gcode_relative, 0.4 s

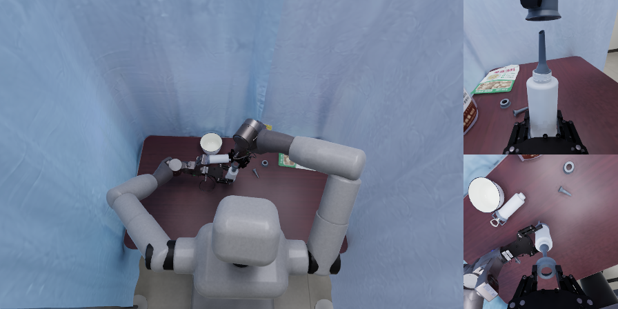R 391 12 279, 8 12 -99, -57 -81 -15, 30. L 408 32 117, -9 -98 -15, -99 10 -8, 43. Camera -124 41 1285, 48 -1 -88, 2 -100 2

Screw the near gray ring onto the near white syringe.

T1 G91 G1 X1.0 Y-0.2 Z-1.1 A-0.1 B-0.1 C0.0 S25.5
T2 G91 G1 X0.0 Y0.0 Z0.0 A0.0 B0.0 C0.0 S0.0
